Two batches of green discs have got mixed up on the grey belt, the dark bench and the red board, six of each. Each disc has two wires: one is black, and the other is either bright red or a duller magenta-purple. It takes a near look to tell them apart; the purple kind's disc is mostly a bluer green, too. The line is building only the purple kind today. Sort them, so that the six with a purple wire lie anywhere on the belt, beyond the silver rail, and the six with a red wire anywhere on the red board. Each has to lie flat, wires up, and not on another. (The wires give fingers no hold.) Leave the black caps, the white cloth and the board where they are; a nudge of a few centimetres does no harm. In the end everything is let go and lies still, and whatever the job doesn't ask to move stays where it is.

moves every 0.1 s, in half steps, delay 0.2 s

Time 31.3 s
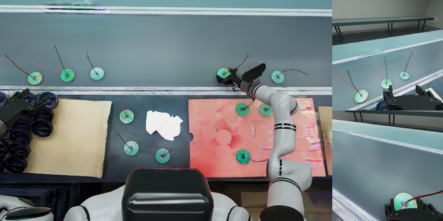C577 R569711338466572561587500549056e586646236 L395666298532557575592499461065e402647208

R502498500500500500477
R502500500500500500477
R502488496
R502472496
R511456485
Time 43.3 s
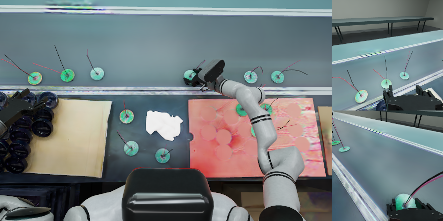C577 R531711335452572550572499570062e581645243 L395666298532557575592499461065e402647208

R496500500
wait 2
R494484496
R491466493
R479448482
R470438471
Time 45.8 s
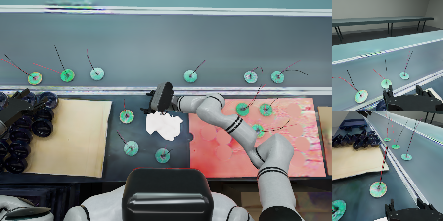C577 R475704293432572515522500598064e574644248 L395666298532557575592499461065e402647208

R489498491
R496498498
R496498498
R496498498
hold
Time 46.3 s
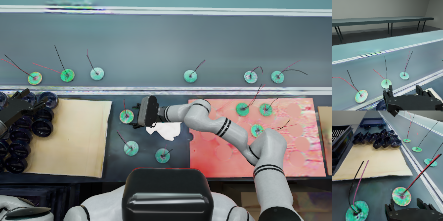C577 R470703287432572511515500599064e570644250 L395666298532557575592499461065e402647208

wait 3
R492512501
R486526503
R482530503
R480524502
R476516502e483492515
R472510502e482488521
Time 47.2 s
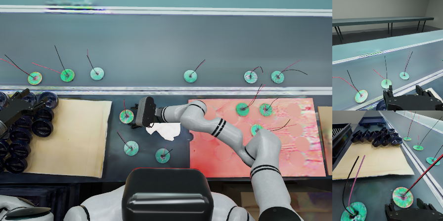C577 R467709288432572511515500599064e567645251 L395666298532557575592499461065e402647208

R475502506
R478500504
R484500501500498502469
R494498502500500502469
R500498502500502500478
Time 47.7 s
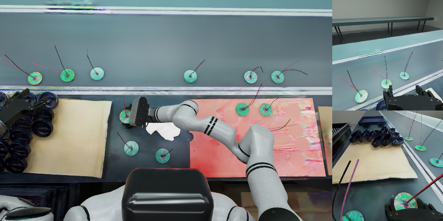C577 R461710288431572510514499599055e563644253 L395666298532557575592499461065e402647208

R500500502500500500478
R502500502500500500478
R506484498
R510468497
R531450490500498498490e545472518
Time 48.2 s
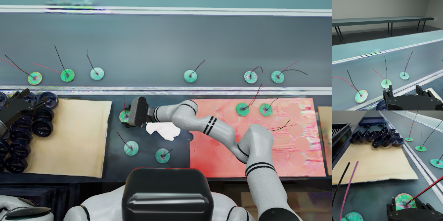C577 R461708287431572510515500599055e565642254 L395666298532557575592499461065e402647208

R547436484500496498490e561464517
R537462493
R520492504
R506502502
hold
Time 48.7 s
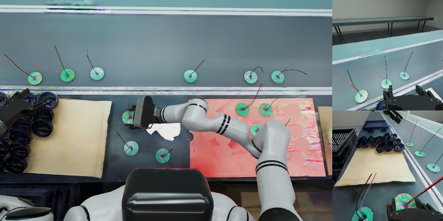C577 R467699285431572509513500599055e572639256 L395666298532557575592499461065e402647208

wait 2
R510502503e508502495
R534502505500502500490e525504486
R566504505498504502490e551506470
R598506502496504502490e570506456
R623506494494506500490e583504439
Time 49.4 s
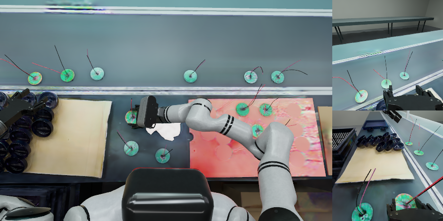C577 R473699285430571509513500599055e578639251 L395666298532557575592499461065e402647208

R640504481494504500490e591498421
R648504462e592490405
R649500444498500498490e589480393
R643496425500496498490e580470386
R630490412500494498490e568460385
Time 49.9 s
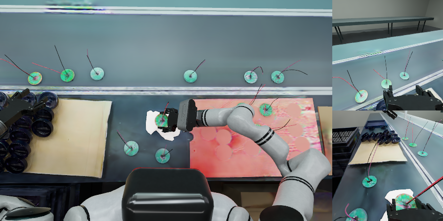C577 R506698279430571508512501599055e597637233 L395666298532557575592499461065e402647208

R612486405498492498490e553454390
R590482407498492498490e540452405
R567482415498492498490e529454420
R546484433498492498490e517462441
R527490460e509476465
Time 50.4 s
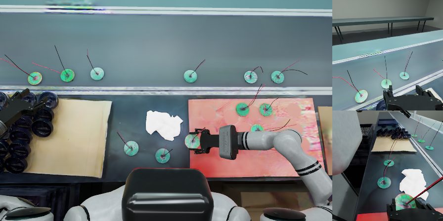C577 R531694257430572503503500600055e610629210 L395666298532557575592499461065e402647208

R511496483e503490484
R502500496
hold
hold
hold
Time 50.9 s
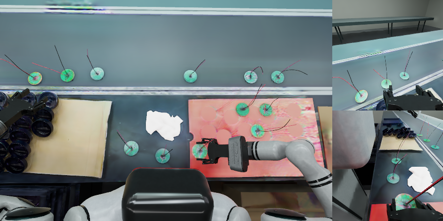C577 R534693252431572501502500600055e611625203 L395666298532557575592499461065e402647208

R510526495
R523552490
R521558488
R511550491
R504538494
R502530498
R500520500
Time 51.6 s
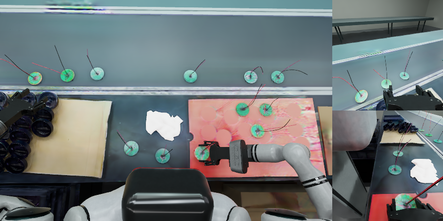C577 R539705250431572501501500600055e609629201 L395666298532557575592499461065e402647208

R500516500
R498512500
R498510500
R498506502502500500514
R500504502502500500510
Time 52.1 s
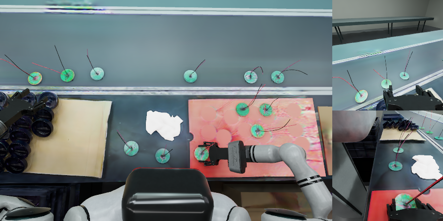C577 R539708249431572501502501600055e608631200 L395666298532557575592499461065e402647208

R498502500500500500508
hold
hold
hold
hold
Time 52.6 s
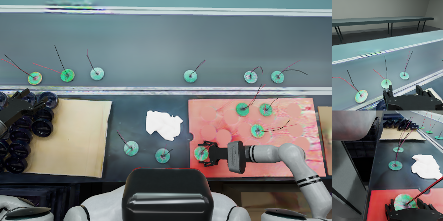C577 R538708249431572501502500600064e608630200 L395666298532557575592499461065e402647208

R496484500
R494468500
R486448499
R476434496
R484458497
R500490500
R506502500
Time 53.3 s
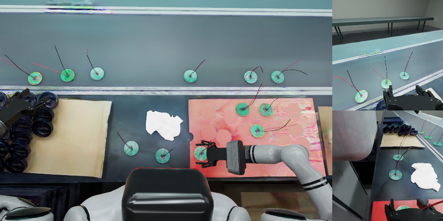C577 R534697249430572501502500600064e610627200 L395666298532557575592499461065e402647208

hold
hold
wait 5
L495504508498498498500e500500504
L482518527495490494500e495498514
L466540551489482489500e492494527
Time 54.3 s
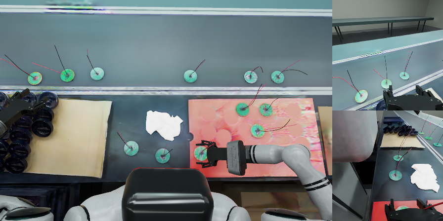C577 R535697249431572501502500600064e610627200 L394666299532558575592499462065e401647210

L452560570485474489500e489490541
L442578578479468492500e488488551
L434594575476468496500e485484557
L426600568474468504500e487478559
L423596554475470512500e489478559
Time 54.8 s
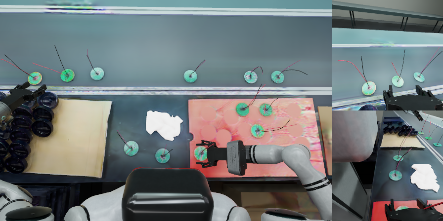C577 R535697249431572501502500600064e610627200 L382684315520567571598486486065e399645219

L426578542478474518500e494478554
L431562529482478519500e494480546
L442540521489486517500e497482536
L463520511493492511500e498488524
L485504507498498506500e499494510
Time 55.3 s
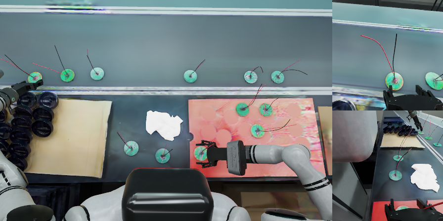C577 R535697249431572501502500600064e610627200 L364704323496580559599497511065e397641230

L496498504
hold
hold
hold
L500514506
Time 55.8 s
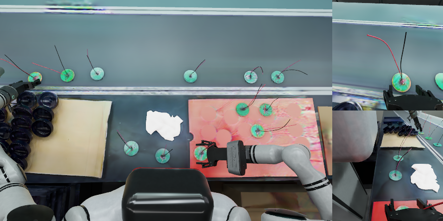C577 R535697249431572501502500600064e610627200 L362705324493581559599500512065e397639233

L501528510
L505530516
L504526520
L502516526
L500508528
L497498532
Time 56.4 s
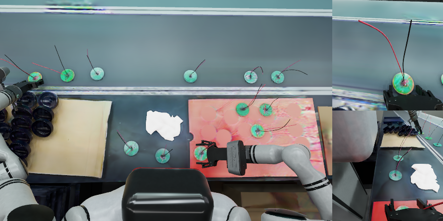C577 R535697249431572501502500600064e610627200 L362712327493581558599500511065e398638237

L498496528
L499496516500500500467
L501496508500500500467
L500498502500500500477
L500500500500500500477
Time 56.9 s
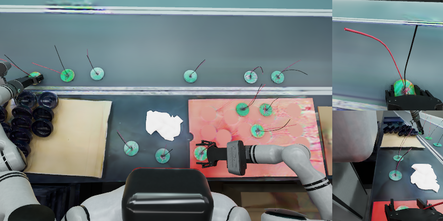C577 R535697249431572501502500600064e610627200 L362712332493581558599500511056e399634243

L500500500500500500477
L502484500
L504470500
L510450497500504500490
L517438489500506500490
L509460493
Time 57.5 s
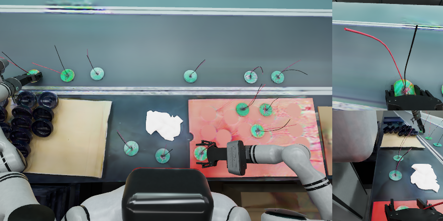C577 R535697249431572501502500600064e610627200 L363705333494581559599499511056e398635241

L501494492
L498506494
L500504498
hold
hold
